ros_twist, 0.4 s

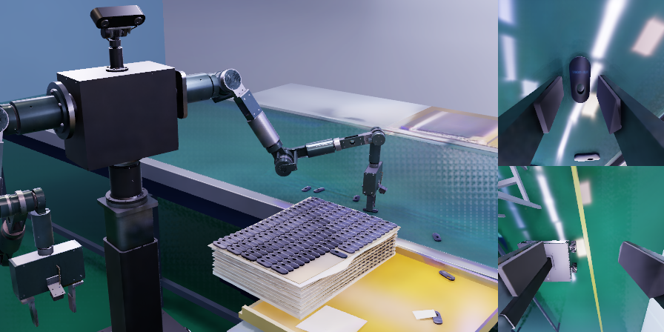R 481 -423 140, 2 0 -100, -1 -100 0, 80. L 385 829 25, 1 -1 -100, 49 -87 1, 36. Base. Camera 1656 -807 919, -73 60 -34, 63 77 0

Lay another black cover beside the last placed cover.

right_twist: {linear: {x: 0.000, y: 0.000, z: 0.000}, angular: {x: 0.00, y: 0.00, z: 0.00}}
right_gripper: {position: 0.080}
left_twist: {linear: {x: 0.004, y: 0.002, z: -0.006}, angular: {x: 0.01, y: -0.01, z: 0.00}}
left_gripper: {position: 0.035}
cmd_vel: {linear: {x: 0.000, y: 0.000}, angular: {z: 0.000}}
